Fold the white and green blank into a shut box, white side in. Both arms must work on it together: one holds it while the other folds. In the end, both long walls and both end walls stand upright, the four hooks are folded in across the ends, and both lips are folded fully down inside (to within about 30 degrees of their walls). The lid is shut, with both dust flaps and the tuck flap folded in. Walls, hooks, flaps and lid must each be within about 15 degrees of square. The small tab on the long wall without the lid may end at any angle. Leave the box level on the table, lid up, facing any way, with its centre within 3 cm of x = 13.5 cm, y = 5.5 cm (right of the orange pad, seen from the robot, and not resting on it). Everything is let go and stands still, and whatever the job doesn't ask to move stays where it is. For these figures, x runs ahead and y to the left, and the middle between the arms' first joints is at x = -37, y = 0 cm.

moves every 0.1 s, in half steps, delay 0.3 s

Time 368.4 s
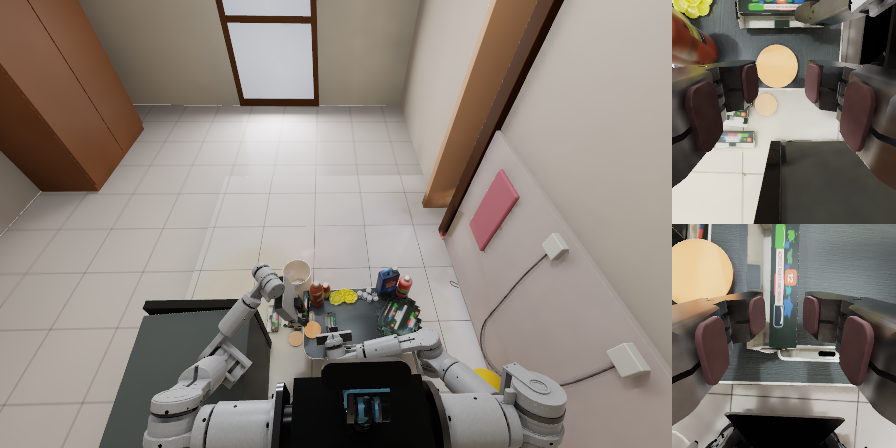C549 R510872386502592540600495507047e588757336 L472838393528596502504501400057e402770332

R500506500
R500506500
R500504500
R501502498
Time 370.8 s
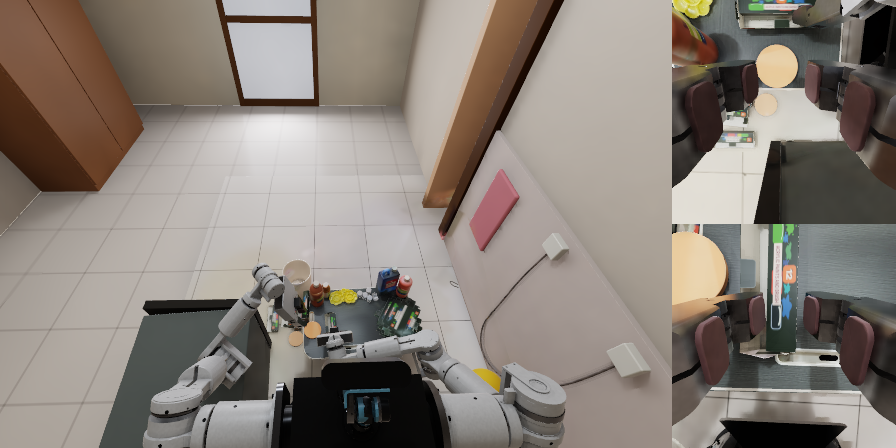C549 R510876387502591540600495507048e588758335 L472838393528596502504501400057e402770332

R498502499
R496502498500498500496
hold
R497502501500500500496
R497502501
R497502501500500500509
hold
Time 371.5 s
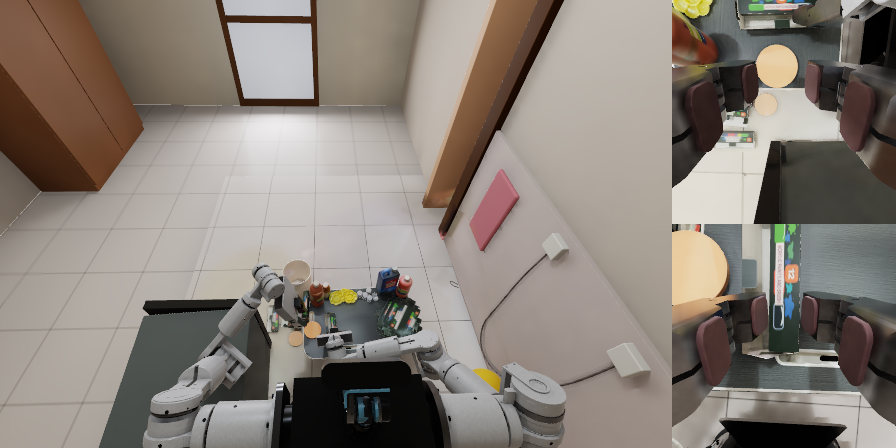C549 R510876387502591540600495508037e588758335 L472838393528596502504501400057e402770332

hold
hold
hold
hold
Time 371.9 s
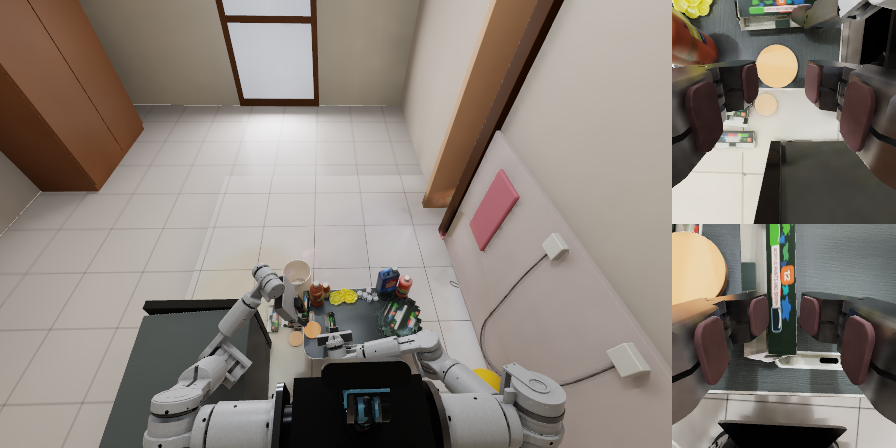C549 R510877388502591541600494507038e588758335 L472838393528596502504501400057e402770332

hold
hold
hold
hold
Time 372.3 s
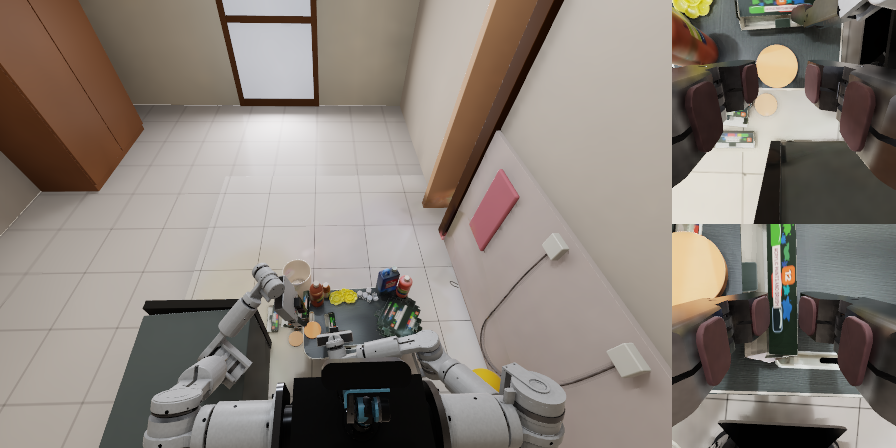C549 R510877388502591541600494507039e588758335 L472838393528596502504501400057e402770332

hold
R502498501500500500509
R500496500500500500510
R500490500
R500482500
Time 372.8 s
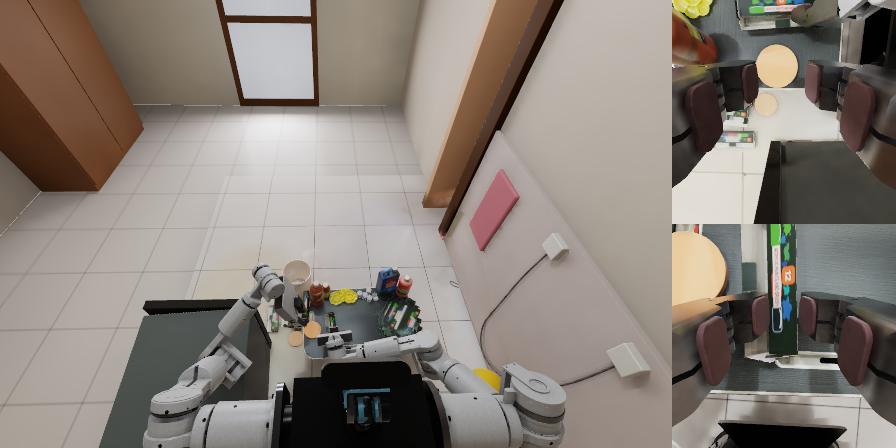C549 R510877388502591541600494507044e588758335 L472838393528596502504501400057e402770332

R496482498502498496500
R493488497501496492500
R490488498501494492500
R491488496501494492500
